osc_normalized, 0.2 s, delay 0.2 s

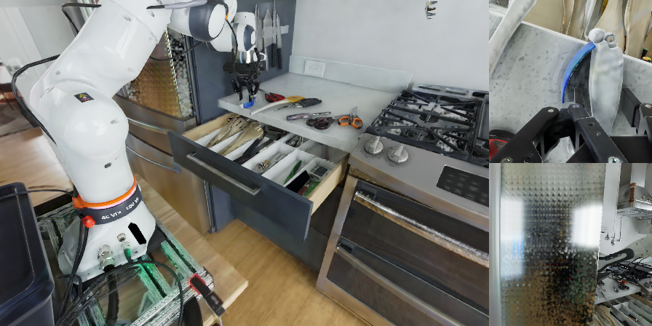R 685 269 19, -2 -1 -100, -38 92 0, 42. Camera -57 -517 426, 55 60 -58, 73 -69 -2

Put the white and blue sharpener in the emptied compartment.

[0.000, 0.000, 0.000, 0.000, 0.000, 0.000, 0.04]
